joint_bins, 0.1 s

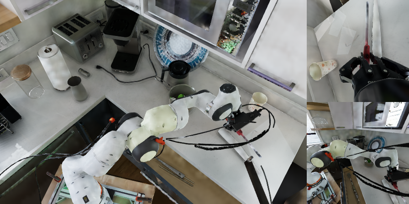R joints -45 46 -8 -64 -11 127 -85, 497 -676 84, -2 -39 -92, -65 70 -29, 30. Camera -168 -367 1176, 55 14 -82, 24 -97 0

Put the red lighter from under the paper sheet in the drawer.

124 112 129 102 127 138 117 0
